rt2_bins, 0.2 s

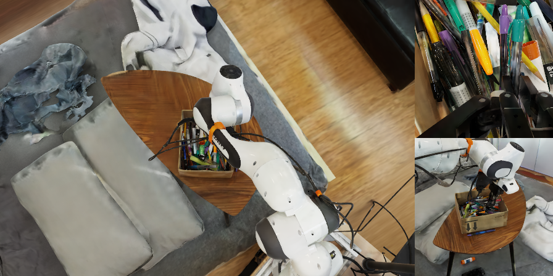R 553 -165 84, -8 31 -95, 95 31 3, 8. Camera 298 149 1503, 17 -19 -97, -74 -67 0

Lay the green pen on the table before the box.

0 121 126 150 115 117 146 255
